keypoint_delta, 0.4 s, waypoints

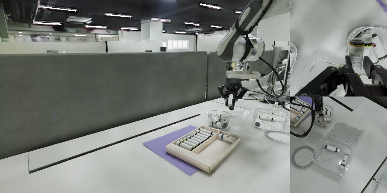R 427 249 832, -4 100 2, -98 -5 17, 23. Camera 376, -1 23 97, 100 3 0

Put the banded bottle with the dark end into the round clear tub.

R443507511489499500533503491
